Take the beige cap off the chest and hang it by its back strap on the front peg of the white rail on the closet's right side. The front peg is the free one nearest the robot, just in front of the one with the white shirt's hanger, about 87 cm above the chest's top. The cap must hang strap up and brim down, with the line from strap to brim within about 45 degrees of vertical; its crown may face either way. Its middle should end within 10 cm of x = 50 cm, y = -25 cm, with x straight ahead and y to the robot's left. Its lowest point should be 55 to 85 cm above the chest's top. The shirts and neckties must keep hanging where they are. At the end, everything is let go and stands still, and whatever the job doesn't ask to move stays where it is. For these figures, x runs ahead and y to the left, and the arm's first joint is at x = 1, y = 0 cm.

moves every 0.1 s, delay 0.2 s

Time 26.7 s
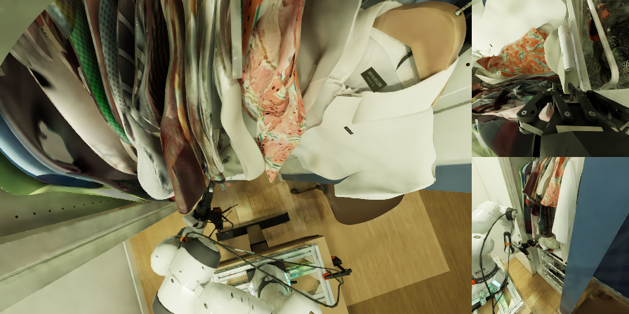C586 R476744242533465588484590542035e470652178

hold
hold
hold
hold
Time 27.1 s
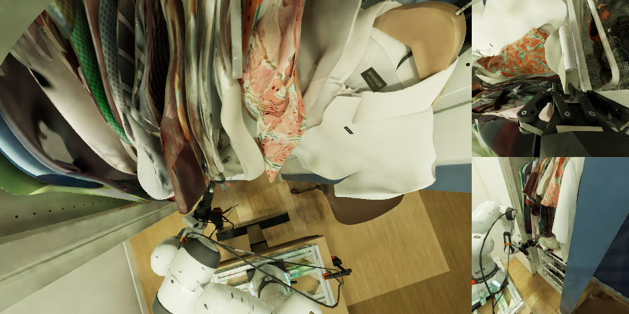C586 R476744241533465588485590541035e471651178

R502500508497500502500
R504500513494501502500
R505498517493501502500
R505497519493500502500
R503497516494499501500
R502498515496498500500
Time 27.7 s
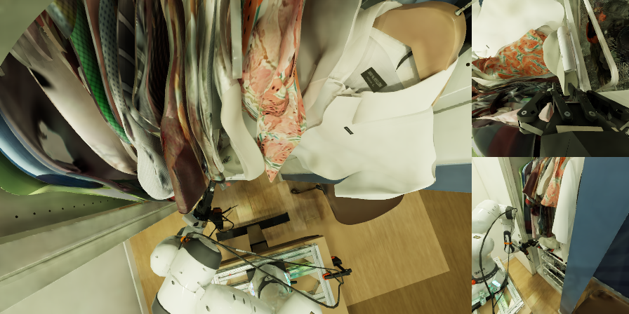C586 R478743244536470589483591538035e472648179

R501499514497498499500
R501500514498497499500
R501500515498497499500
R501500515499497499500
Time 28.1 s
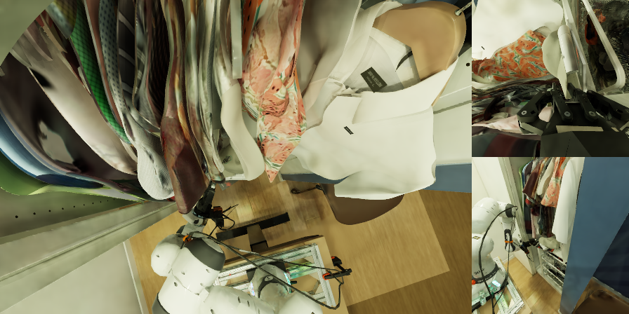C586 R479742246537473589482592535035e474644180

R500500512499498499465
R498501510499498499465
R497502508499498499468
R496502508499497498478
